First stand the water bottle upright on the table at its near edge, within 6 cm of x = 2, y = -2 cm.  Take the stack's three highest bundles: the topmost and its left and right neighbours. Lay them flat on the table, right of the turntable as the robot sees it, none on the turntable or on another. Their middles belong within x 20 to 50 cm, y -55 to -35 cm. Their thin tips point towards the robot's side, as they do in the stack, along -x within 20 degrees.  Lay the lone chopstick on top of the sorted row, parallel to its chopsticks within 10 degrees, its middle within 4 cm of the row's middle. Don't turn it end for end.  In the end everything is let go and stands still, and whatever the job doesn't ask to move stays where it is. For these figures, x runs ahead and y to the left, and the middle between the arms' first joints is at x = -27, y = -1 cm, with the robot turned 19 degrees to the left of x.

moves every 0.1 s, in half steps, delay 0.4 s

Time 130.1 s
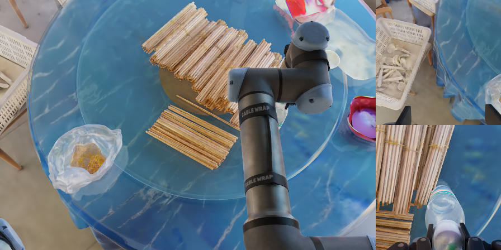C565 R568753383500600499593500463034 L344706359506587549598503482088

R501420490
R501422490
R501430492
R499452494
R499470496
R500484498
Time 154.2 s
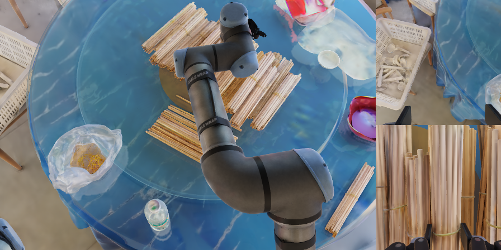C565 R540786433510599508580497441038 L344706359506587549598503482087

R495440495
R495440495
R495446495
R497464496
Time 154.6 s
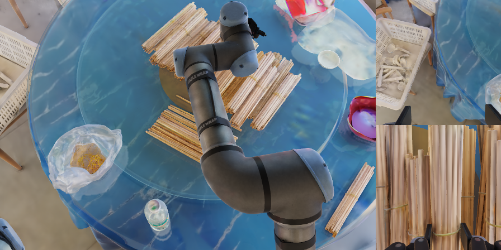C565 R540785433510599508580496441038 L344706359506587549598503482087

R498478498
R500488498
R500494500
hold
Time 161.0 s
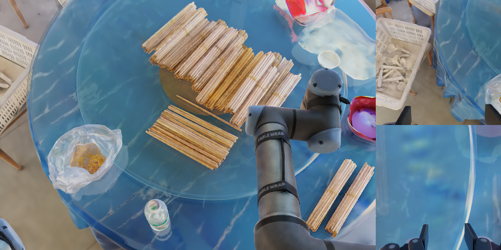C565 R587780374510599497579490440048 L344706359506587549598503482087

R382486675497498492500
R389492664497500492500
R404502642497500494500
R419512621
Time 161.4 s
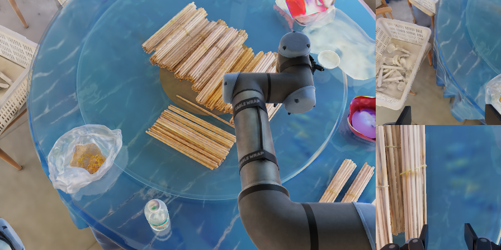C565 R575776394513599495579487441048 L344706359506587549598503482087

R442522589
R461528562
R477524538
R487518520
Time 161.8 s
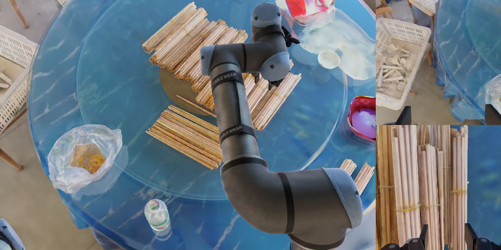C565 R560775416516599494579484441048 L344706359506587549598503482087

R492510511
R495506505
R496504503
hold
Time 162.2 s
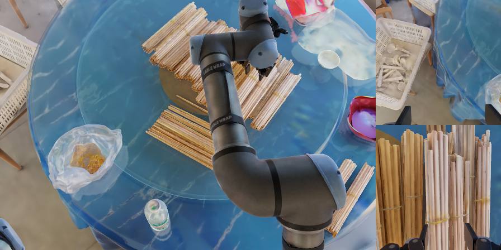C565 R556778423516598493579483441048 L344706359506587549598503482087

hold
hold
hold
hold
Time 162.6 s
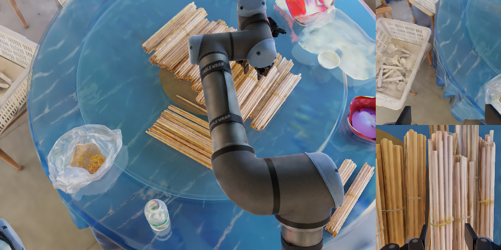C565 R555779423516598493579483441048 L344706359506587549598503482087

hold
R496508503
R493516505500498498500
R496528503
R498536500
R502538498
R504534497
R504528497
R504520497
R504514497
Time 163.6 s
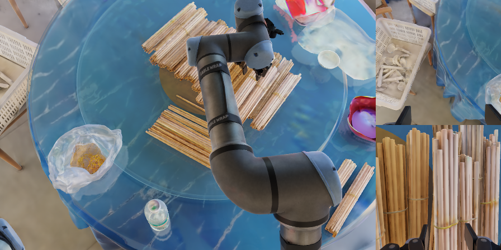C565 R555782424517598494579482442048 L344706359506587549598503482087

R504510497
R504506497
R504504497
hold
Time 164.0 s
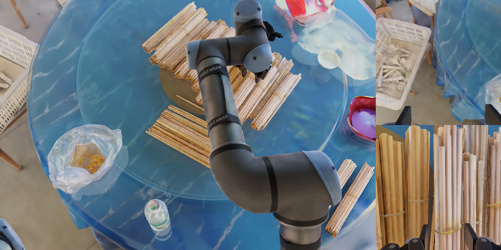C565 R555785424517598494579482442048 L344706359506587549598503482087

hold
R500500500500500500460
R500498500500500500460
R498498500500500500460
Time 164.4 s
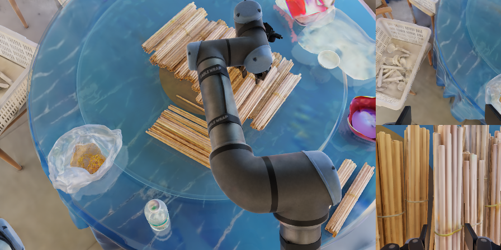C565 R555786424517598493579482442048 L344706359506587549598503482087

hold
R498498500500500500461
R498500500500500500464
R498500500500500500464
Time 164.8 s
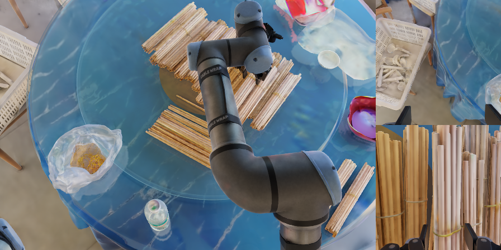C565 R555786424517598493579482442039 L344706359506587549598503482087

R498500500500500502464
hold
hold
hold
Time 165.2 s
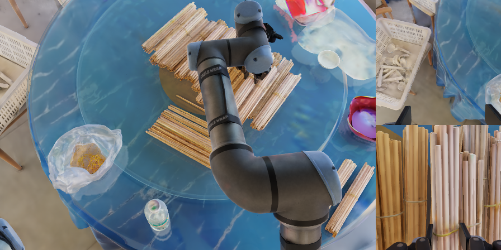C565 R555786423517598493579482442036 L344706359506587549598503482087

hold
R500486502
R498472502
R494452503
R490436503
R490436503
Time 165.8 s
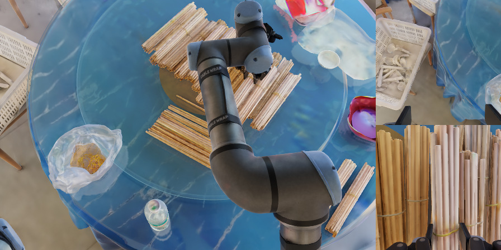C565 R555786424516598493580483442036 L344706359506587549598503482087

R490442503
R492458501
R494472501
R496482501
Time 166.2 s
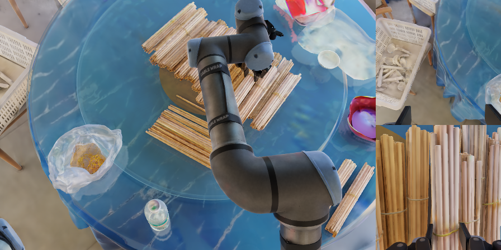C565 R554782424516598493580483442036 L344706359506587549598503482087

R498490500
R498492500
R498494500
R498496500
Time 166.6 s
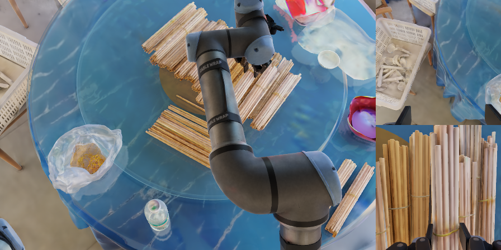C565 R554777424516598493580483442036 L344706359506587549598503482087

R500496500
hold
hold
hold
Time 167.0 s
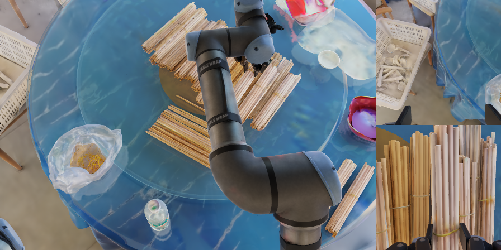C565 R553776424516598493580483442036 L344706359506587549598503482087

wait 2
R508502485
R514502472
R531502439500502500490
R546504412
R563506377498504500490
R577510351
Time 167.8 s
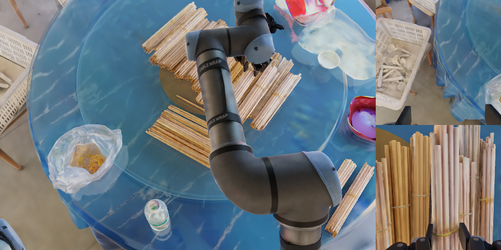C565 R554775424516598493580483442036 L344706359506587549598503482087

R586516330
R592520319496504503490
R595526312
R595530310
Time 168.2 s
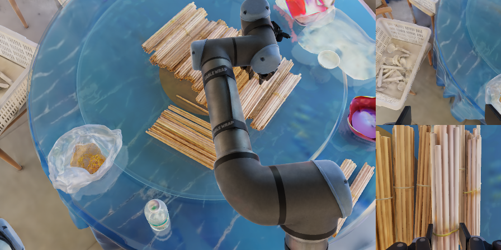C565 R558775415516598493579483441035 L344706359506587549598503482087

R595536308
R595542310
R595548310
R594552312
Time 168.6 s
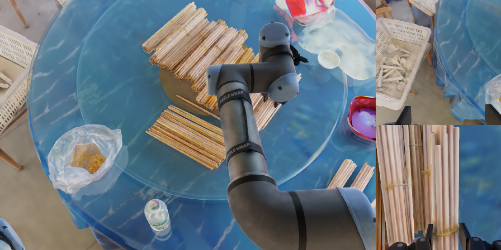C565 R569777394516598492578482440035 L344706359506587549598503482087

R594556312
R594560312
R587566325
R581570336
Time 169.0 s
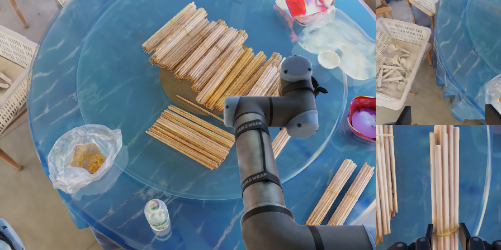C565 R582782368515598491578483440035 L344706359506587549598503482087

R565580367
R551586395
R534582430
R522576456
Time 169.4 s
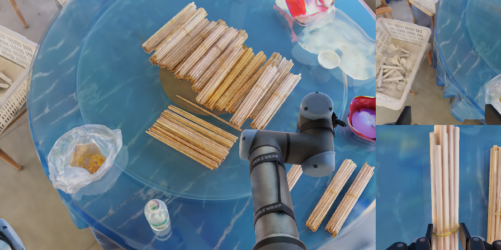C565 R592788349515598491578483440035 L344706359506587549598503482087

R510562474
R506548485
R503532492
R501522494
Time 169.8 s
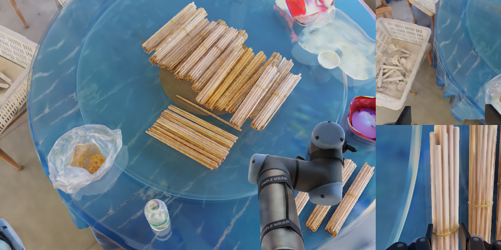C565 R599799335515598492578483440035 L344706359506587549598503482087

R501514496
R499510496
R500506498
R500506498
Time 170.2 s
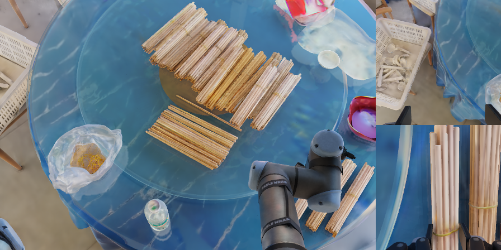C565 R600804334515598492578483440035 L344706359506587549598503482087

R500504498
hold
hold
hold
